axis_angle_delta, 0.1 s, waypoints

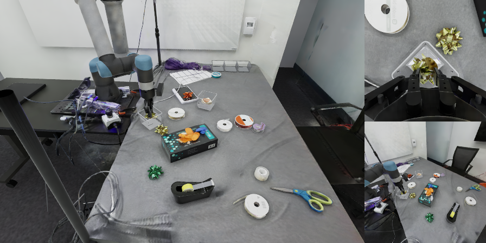R 321 -203 80, 0 -1 -100, 3 -100 1, 27. Camera 566 -1029 683, -7 78 -62, 100 8 0

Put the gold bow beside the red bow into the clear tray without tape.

position: -0.1 0.3 -2.1; rotation: 0.69 -0.04 0.72 0.7; gripper: 5.2
